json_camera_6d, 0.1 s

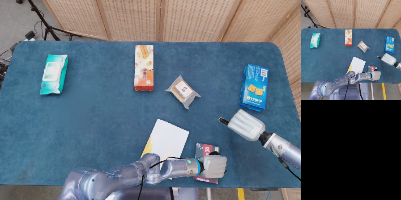R 323 99 778, -19 28 94, -86 -51 -2, 59, tips -30 83 127, -46 133 146, -40 75 88, -58 70 83, -71 71 70. L 232 258 793, 2 24 97, 99 16 -6, 97, tips 6 71 139, 17 157 145, 25 77 92, 37 78 76, 51 81 62. Camera 843, 0 -37 -93
{"right": {"position": [0.323, 0.099, 0.778], "rotation": [-0.470, 0.817, -0.334, -0.863, -0.505, -0.022], "gripper": 0.059, "thumb": [-0.030, 0.083, 0.127], "index": [-0.046, 0.133, 0.146], "middle": [-0.040, 0.075, 0.088], "ring": [-0.058, 0.070, 0.083], "little": [-0.071, 0.071, 0.070]}, "left": {"position": [0.232, 0.258, 0.793], "rotation": [0.166, -0.958, 0.233, 0.986, 0.156, -0.061], "gripper": 0.097, "thumb": [0.006, 0.071, 0.139], "index": [0.017, 0.157, 0.145], "middle": [0.025, 0.077, 0.092], "ring": [0.037, 0.078, 0.076], "little": [0.051, 0.081, 0.062]}}

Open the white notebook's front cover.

{"right": {"position": [0.323, 0.099, 0.778], "rotation": [-0.470, 0.817, -0.334, -0.863, -0.505, -0.022], "gripper": 0.062, "thumb": [-0.030, 0.083, 0.126], "index": [-0.046, 0.133, 0.146], "middle": [-0.040, 0.075, 0.088], "ring": [-0.058, 0.070, 0.083], "little": [-0.071, 0.071, 0.070]}, "left": {"position": [0.231, 0.251, 0.776], "rotation": [0.160, -0.958, 0.240, 0.987, 0.150, -0.059], "gripper": 0.103, "thumb": [0.006, 0.071, 0.138], "index": [0.017, 0.157, 0.145], "middle": [0.025, 0.077, 0.092], "ring": [0.037, 0.078, 0.076], "little": [0.051, 0.081, 0.062]}}
